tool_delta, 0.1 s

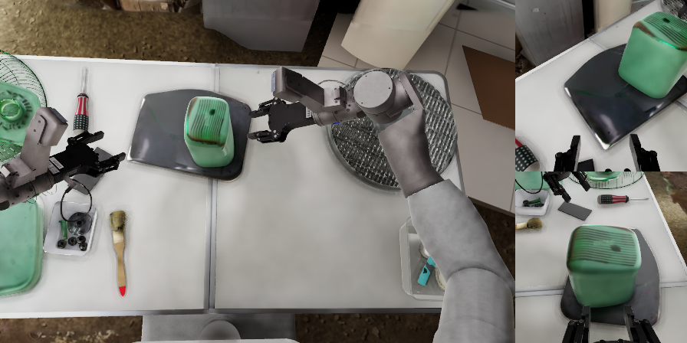R 53 741 327, -79 62 4, 4 0 100, 41. L -244 765 278, 58 56 59, 73 -3 -68, 59. Camera 878, 7 95 29, 100 -8 0

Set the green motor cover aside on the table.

R500500500500500500499 L548515529482518507489
